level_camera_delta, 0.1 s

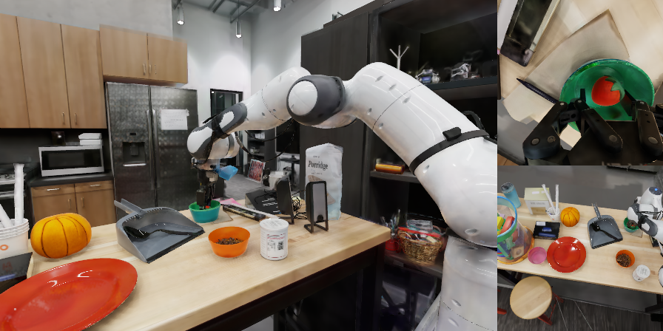R -171 307 911, -10 99 2, -18 0 -98, 56. Camera 344, 0 15 99, 100 1 0

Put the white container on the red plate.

R501498500501500500499
